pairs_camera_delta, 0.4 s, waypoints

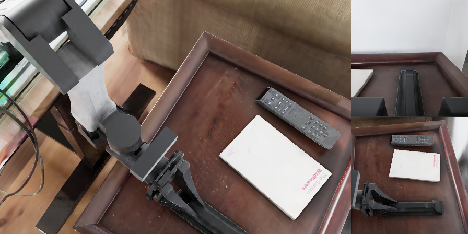R 39 169 750, 79 60 -14, -60 72 -34, 17. Camera 1025, 0 -40 -92

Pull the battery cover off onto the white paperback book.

position x=+2 y=-21 z=-31 rotation rx=+1.7 ry=-0.7 rz=-1.0 grip=-17
